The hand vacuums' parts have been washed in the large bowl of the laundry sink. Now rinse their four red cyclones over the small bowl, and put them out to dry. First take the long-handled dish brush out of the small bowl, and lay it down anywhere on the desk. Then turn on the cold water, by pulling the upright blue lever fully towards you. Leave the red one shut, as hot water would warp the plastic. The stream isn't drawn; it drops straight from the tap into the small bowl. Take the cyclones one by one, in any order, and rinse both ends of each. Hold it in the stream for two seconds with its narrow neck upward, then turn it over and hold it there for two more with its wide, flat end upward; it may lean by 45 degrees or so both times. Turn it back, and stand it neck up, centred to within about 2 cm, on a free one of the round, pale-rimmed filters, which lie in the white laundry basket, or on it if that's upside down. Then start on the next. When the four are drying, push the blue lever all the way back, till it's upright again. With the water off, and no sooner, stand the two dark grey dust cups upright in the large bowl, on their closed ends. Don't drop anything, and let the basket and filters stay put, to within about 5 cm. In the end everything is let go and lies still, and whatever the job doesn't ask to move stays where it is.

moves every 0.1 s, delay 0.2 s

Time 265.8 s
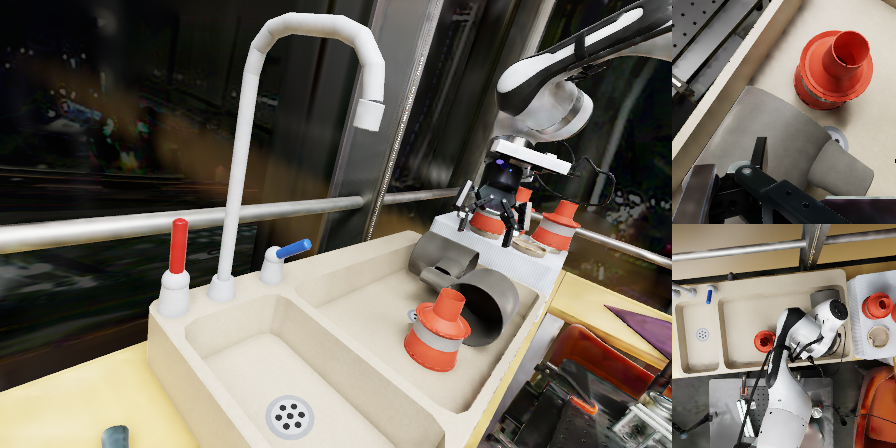C520 R585550402482587453403492523091e633440331

R481520463481542504500
R481519464481542503500
R489513476486530501500
R496506488492518499500
R500500499497510497500
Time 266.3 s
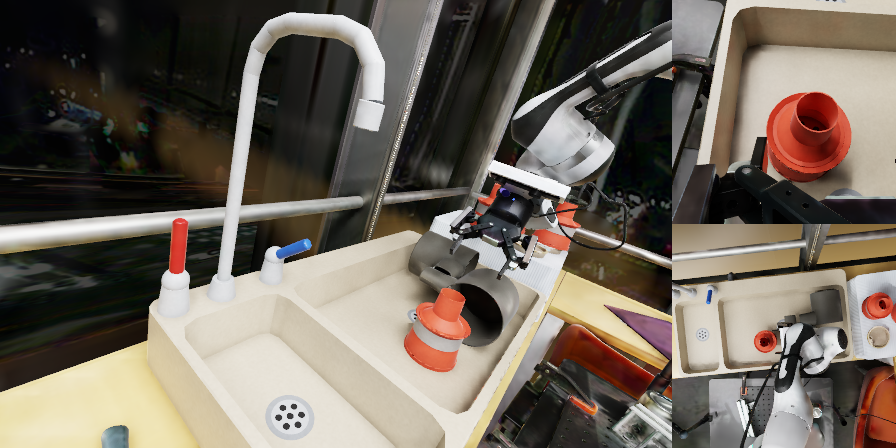C520 R576558386450571450426496567091e637437329

R500497506499507497500
R501497507500505497500
R501499507500504497500
R502500506500503498500
R502501504
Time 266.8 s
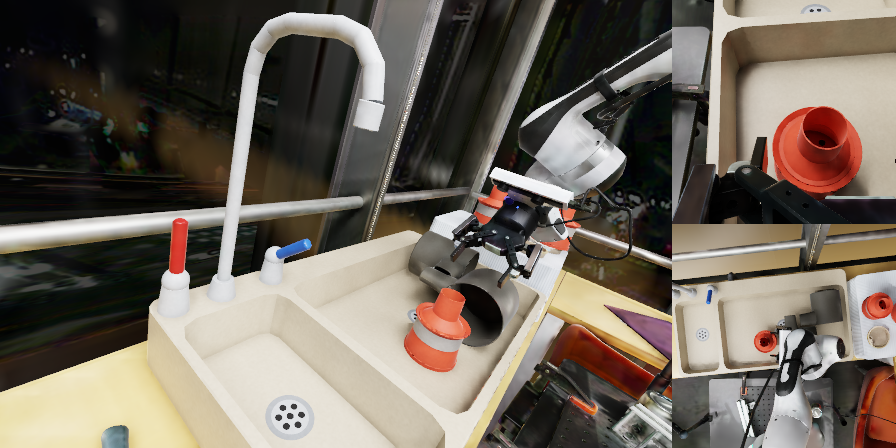C520 R575558383445569452434499575091e638436327

R502502502
R501502500
hold
hold
hold
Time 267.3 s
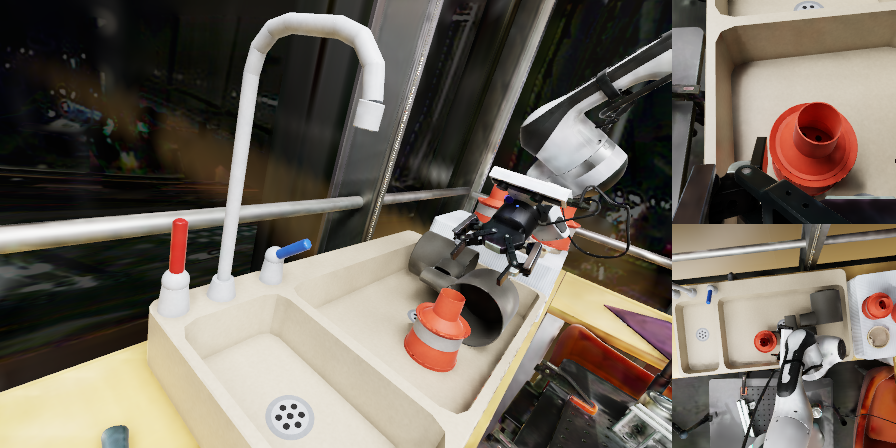C520 R576558384444569453435500576091e639435327

hold
hold
hold
hold
hold
R494512496500500500486
